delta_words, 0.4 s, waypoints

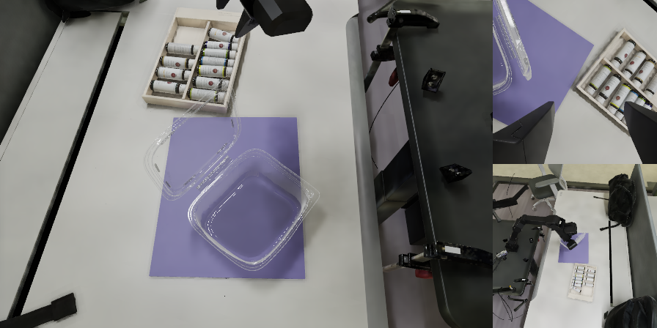R -27 304 380, -38 92 0, -48 -20 85, 48. Camera 577, -2 89 45, 100 2 0

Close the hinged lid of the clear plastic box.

R left 32 down 15 near 67 tipnear 1 ccw 15 tipleft 2 open 1
